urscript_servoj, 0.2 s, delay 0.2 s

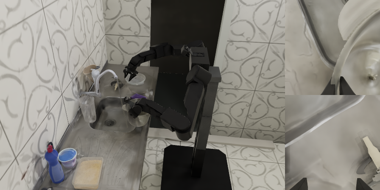R joints -64 41 72 -89 -53 13 68, 529 -185 172, 41 11 -91, 82 -49 31, 45. L joints 30 -64 -42 114 76 15 -52, 416 280 178, 49 -35 -80, -40 -90 16, 4. Camera 161 1562 1226, 11 -82 -56, -99 -14 0
servoj([-1.1245, 0.7116, 1.2511, -1.5609, -0.9185, 0.2339, 1.1952]) # right
rq_move(141) # right
servoj([0.5304, -1.1253, -0.7325, 1.9854, 1.3194, 0.2574, -0.9149]) # left
rq_move(245) # left

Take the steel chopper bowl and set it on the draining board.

servoj([-1.1778, 0.6579, 1.3227, -1.4218, -0.8329, 0.3929, 1.1657]) # right
rq_move(139) # right
servoj([0.5202, -1.1662, -0.6797, 1.7577, 1.3665, 0.0755, -0.9055]) # left
rq_move(254) # left
